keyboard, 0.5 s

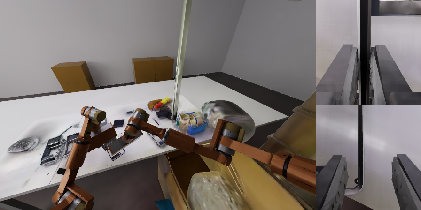R -196 518 351, -36 85 39, 74 1 67, 22. L -315 564 358, 0 100 0, 74 0 67, 4. Base. Camera 648, 0 57 82, 100 0 0

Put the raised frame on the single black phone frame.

R> d61 r25 s25 x1 L> a72 r9 w30 e3 x4 B 0 0 -0.1
